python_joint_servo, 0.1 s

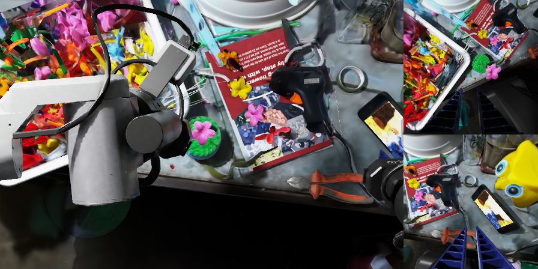R joints -13 -45 34 -133 -16 80 -46, 346 -173 166, 56 12 -82, 20 -98 0, 17. L joints -60 77 -60 -134 63 72 36, 333 179 247, 31 -13 -94, -40 -92 0, 26. Camera 178 100 1062, 17 3 -98, 15 -99 0
right.servo_j([-0.231, -0.787, 0.590, -2.328, -0.286, 1.388, -0.802])
right.gripper.move(0.017)
left.servo_j([-1.056, 1.337, -1.048, -2.340, 1.104, 1.253, 0.631])
left.gripper.move(0.026)

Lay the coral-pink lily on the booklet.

right.gripper.move(0.018)
left.servo_j([-1.036, 1.363, -1.042, -2.354, 1.102, 1.236, 0.628])
